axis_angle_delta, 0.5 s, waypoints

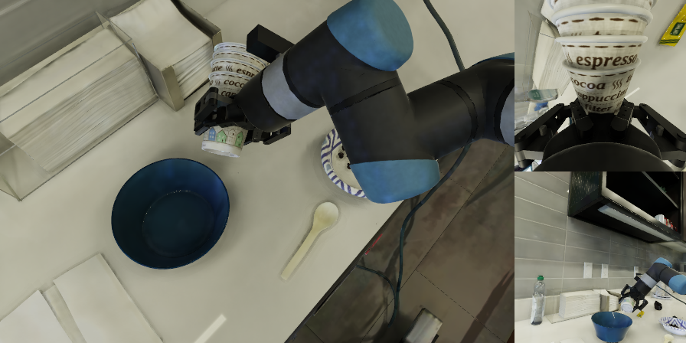R 659 90 94, 48 38 -79, -48 -64 -60, 63. Camera 391 230 548, 35 -28 -89, -64 -77 -2

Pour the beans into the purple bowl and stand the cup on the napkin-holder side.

position: 0.9 0.1 -0.1; rotation: 0.01 -0.66 0.75 28.9; gripper: 6.3
